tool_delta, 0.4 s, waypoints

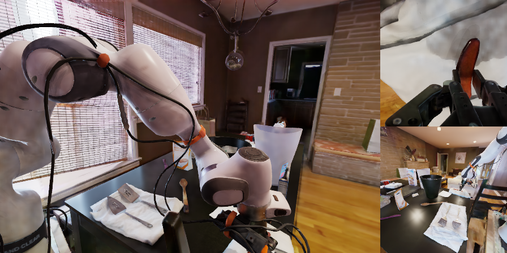R 199 491 475, 14 98 16, -67 -3 74, 24. Camera 556, 0 21 98, 100 -1 0

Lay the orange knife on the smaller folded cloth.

R488487508504495498476
